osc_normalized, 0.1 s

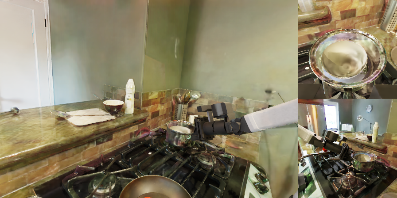R 368 -165 122, 81 -37 -44, -42 -91 -1, 21. Camera 150 488 432, 61 -77 -20, -77 -64 8

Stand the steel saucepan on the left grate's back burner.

[0.001, 0.004, 0.048, 0.000, 0.000, 0.000, 1.00]
